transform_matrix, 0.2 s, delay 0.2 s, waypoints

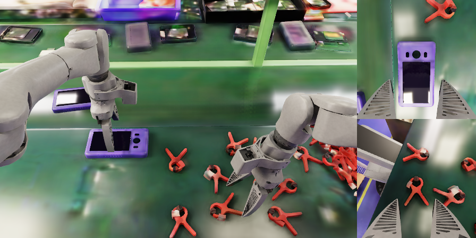R 416 -169 46, -9 29 -95, 96 29 0, 86. L 640 202 63, 0 0 -100, -100 -1 0, 118. Camera 28 4 813, 67 -1 -75, -2 -100 0
right matrix: -0.274 0.957 -0.092 0.416 0.911 0.289 0.295 -0.169 0.309 -0.003 -0.951 0.046; gripper: 0.086
left matrix: 0.006 -1.000 -0.001 0.640 -1.000 -0.006 0.000 0.202 0.000 0.001 -1.000 0.063; gripper: 0.118

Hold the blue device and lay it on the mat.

right matrix: -0.274 0.957 -0.092 0.416 0.911 0.289 0.295 -0.169 0.309 -0.002 -0.951 0.047; gripper: 0.088
left matrix: -0.001 -1.000 -0.005 0.639 -1.000 0.001 0.001 0.201 -0.001 0.005 -1.000 0.028; gripper: 0.120
